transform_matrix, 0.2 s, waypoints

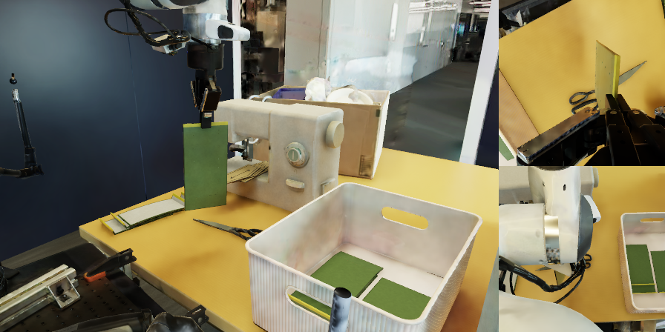R 533 95 310, -3 2 -100, 31 95 1, 4. Camera 73 -566 493, 63 70 -33, 75 -66 0
matrix: -0.952 0.305 -0.033 0.533 0.304 0.952 0.022 0.095 0.038 0.011 -0.999 0.310; gripper: 0.004

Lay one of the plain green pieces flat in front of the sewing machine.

matrix: -0.984 0.178 -0.005 0.522 0.178 0.984 -0.001 0.131 0.005 -0.001 -1.000 0.299; gripper: 0.000
